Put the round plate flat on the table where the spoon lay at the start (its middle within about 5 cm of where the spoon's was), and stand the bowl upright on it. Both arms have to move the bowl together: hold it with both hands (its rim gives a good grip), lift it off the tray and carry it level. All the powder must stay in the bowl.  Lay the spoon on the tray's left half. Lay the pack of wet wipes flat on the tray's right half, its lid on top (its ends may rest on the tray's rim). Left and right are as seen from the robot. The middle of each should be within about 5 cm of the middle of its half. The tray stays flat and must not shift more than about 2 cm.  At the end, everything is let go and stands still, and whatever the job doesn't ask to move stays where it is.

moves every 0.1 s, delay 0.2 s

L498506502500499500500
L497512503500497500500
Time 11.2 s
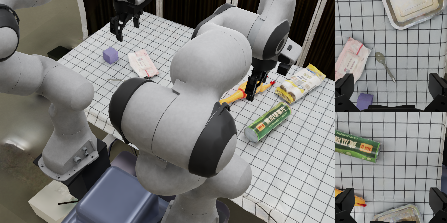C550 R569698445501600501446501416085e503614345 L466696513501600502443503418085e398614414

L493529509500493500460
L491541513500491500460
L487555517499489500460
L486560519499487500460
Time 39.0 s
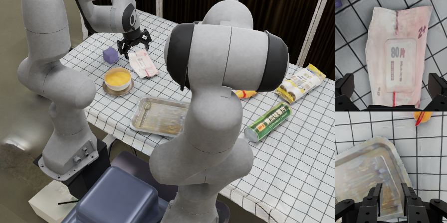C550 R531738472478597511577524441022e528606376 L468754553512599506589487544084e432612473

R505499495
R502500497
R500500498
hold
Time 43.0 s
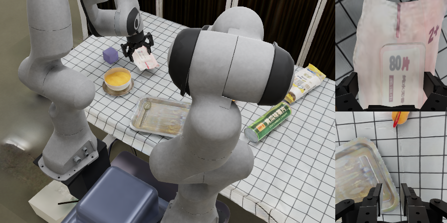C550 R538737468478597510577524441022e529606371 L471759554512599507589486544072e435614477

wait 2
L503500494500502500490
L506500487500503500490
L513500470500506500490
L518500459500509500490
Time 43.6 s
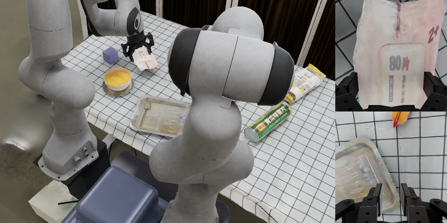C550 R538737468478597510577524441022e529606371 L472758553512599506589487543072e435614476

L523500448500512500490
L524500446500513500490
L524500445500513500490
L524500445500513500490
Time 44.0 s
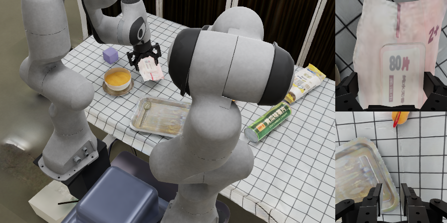C550 R538737468478597510577524441022e529606371 L481758532512599503596488527072e435611468

L525500445501512500490
L525500445501512499490
L525500444500513499490
L524501445500512499490
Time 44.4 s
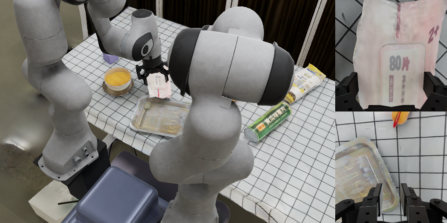C550 R538737468478597510577524441022e529606371 L491759511512599501599488510072e435609460

L525502446500512499490
L525503445500512499490
L521505454500511499490
L518508463500509499490
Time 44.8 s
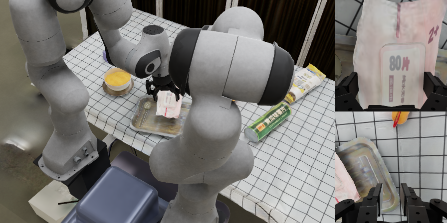C550 R538737468478597510577524441022e529606371 L503759484513599498598487488072e437608453

L509514482500504500490
L504516495
L500515503
L500512502
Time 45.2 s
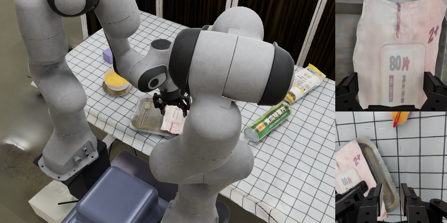C550 R538737468478597510577524441022e529606371 L507763474513599496597487480072e442609453

L501507500501500499514
L501503500500500499513
L500501500500500500513
L500500501500500500506
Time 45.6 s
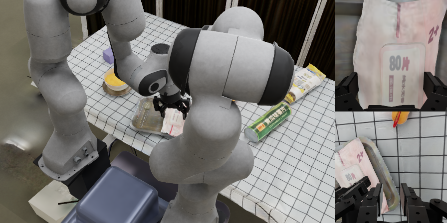C550 R538737468478597510577524441022e529606371 L507767475513599497597487480076e446611456

hold
hold
hold
hold
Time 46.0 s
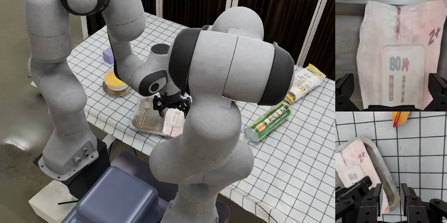C550 R538737468478597510577524441022e529606371 L507767475513599497597487480085e446612456

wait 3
L498495500
L496490501
L494474501
L494463501
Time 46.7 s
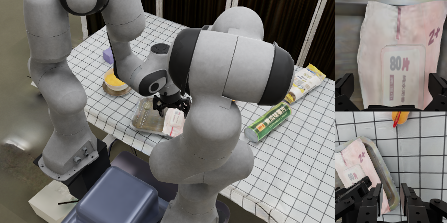C550 R538737468478597510577524441022e529606371 L507766475513599497597486480085e444611455

L494456500
L493459500
L495472501
L497483501
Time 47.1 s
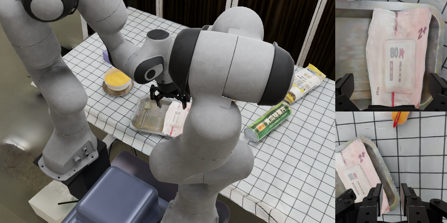C550 R538737468478597510577524441022e529606371 L505751475514599497597486480085e429606444

L498495500
hold
hold
hold
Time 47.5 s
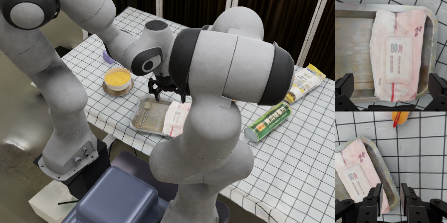C550 R538737468478597510577524441022e529606371 L504745476513599497597486480085e420606437

hold
hold
hold
hold
hold
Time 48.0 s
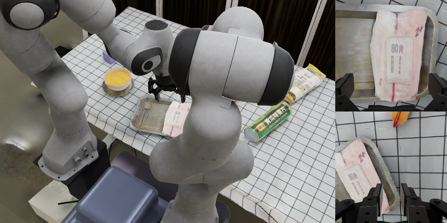C550 R538737468478597510577524441022e529606371 L504744476513599497597487480085e420606437

hold
hold
hold
hold
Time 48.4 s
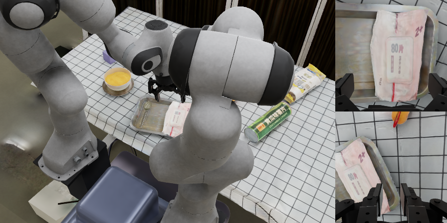C550 R538737468478597510577524441022e529606371 L504744476513599497597487480085e420606437

hold
hold
hold
hold
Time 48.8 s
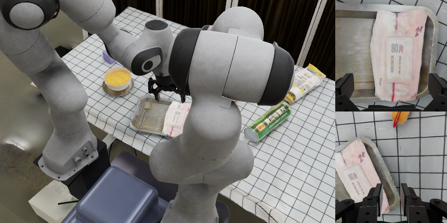C550 R538737468478597510577524441022e529606371 L504744476513599497597487480085e420606437

done
